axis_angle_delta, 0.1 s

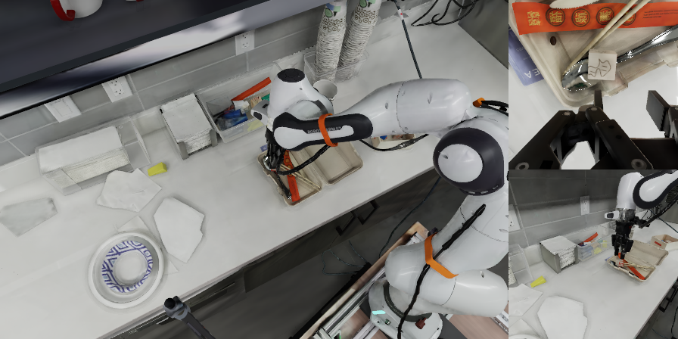R 557 8 93, -7 19 -98, -83 53 16, 47. Camera 173 421 1119, 34 -30 -89, -65 -76 1

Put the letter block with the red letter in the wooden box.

position: 0.4 -1.3 0.3; rotation: 0.84 0.54 0.00 2.2; gripper: 4.7
